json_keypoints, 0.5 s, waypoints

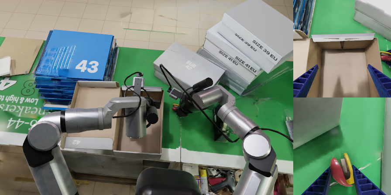R 551 -94 17, 27 39 -88, 89 -44 8, 41. L 494 87 171, 67 2 -74, 4 -100 0, 103. Camera 19 28 1030, 49 3 -87, 10 -100 2
{"right": {"points": [519.1, -140.7, 122.9, 523.7, -80.6, 14.6, 578.6, -107.8, 19.3]}, "left": {"points": [413.4, 84.2, 260.1, 496.5, 25.6, 171.6, 491.9, 148.5, 171.4]}}

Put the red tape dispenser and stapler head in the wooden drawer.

{"right": {"points": [502.2, -146.7, 161.8, 525.3, -95.6, 55.2, 543.2, -104.5, 56.7]}, "left": {"points": [413.5, 84.2, 260.0, 496.7, 25.6, 171.5, 492.0, 148.8, 171.3]}}
